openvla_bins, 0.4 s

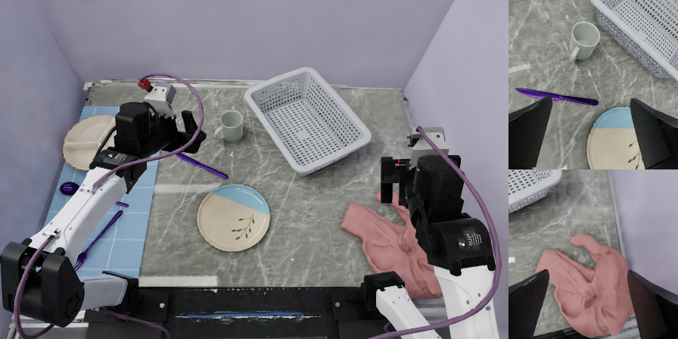R 338 25 755, 25 -46 85, 96 -2 -29, 86. L -169 -95 895, 44 -48 76, 90 18 -40, 86. Camera 961, 2 -52 -86

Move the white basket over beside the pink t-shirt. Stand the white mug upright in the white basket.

111 124 139 111 106 76 160 134 119 150 123 119 148 132
